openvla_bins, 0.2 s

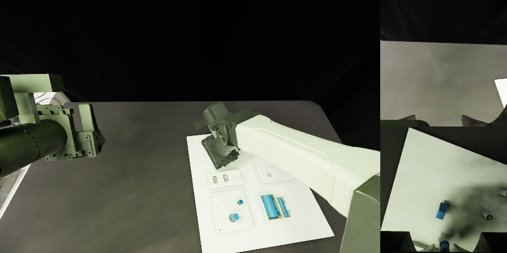R 106 138 554, -8 41 91, 89 -38 25, 27. L -242 36 374, -3 -24 97, 100 -3 2, 72. Camera 564, 0 -56 -83

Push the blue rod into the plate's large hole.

129 124 122 129 128 128 91 128 128 128 128 128 128 249
